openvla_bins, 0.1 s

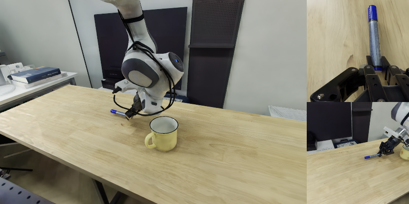R -105 64 667, -51 52 69, 53 -44 73, 19. Camera 393, -6 -88 -48

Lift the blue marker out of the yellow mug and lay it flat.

128 128 128 128 128 128 0
